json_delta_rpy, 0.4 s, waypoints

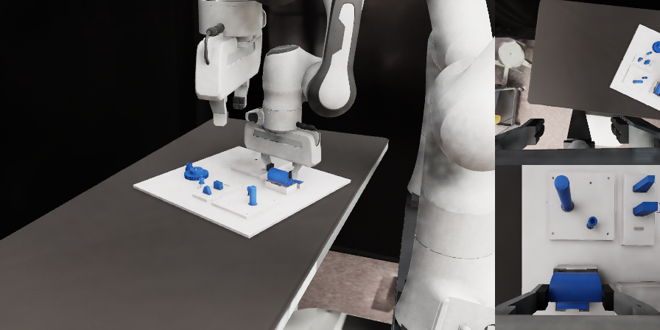R 359 -152 55, 0 -1 -100, 92 -40 0, 56. L 335 261 316, 1 1 -100, 4 -100 -1, 78. Camera 75 988 530, 29 -89 -37, -95 -31 0

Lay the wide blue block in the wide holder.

{"right": {"position": {"x": 0.1, "y": -0.2, "z": -7.6}, "rotation": {"roll": 0.1, "pitch": -0.2, "yaw": 0.0}, "grip": 0.20}}
